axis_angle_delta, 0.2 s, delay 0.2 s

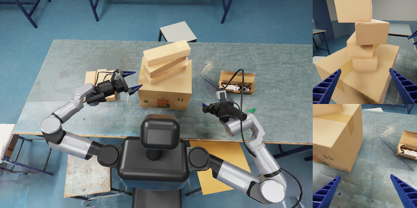R 338 -323 263, 77 20 -61, 25 -97 -1, 103. L 454 117 314, 48 -87 -6, -88 -48 1, 103. Camera -138 -25 1143, 46 3 -89, 4 -100 -1

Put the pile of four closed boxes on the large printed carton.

left position: 0.0 0.0 0.3; rotation: -0.13 -0.99 0.04 0.2; gripper: 10.3
